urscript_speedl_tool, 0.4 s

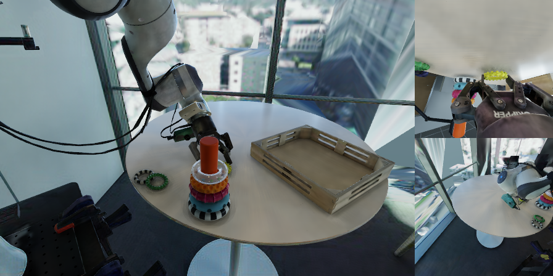R 40 397 536, 39 63 -67, 85 4 53, 65. Camera 416, 0 49 87, 100 0 0

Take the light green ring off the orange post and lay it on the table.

speedl(in_tool([0.001, 0.000, -0.001, 0.00, 0.00, 0.01]), a=5)
rq_move(127)
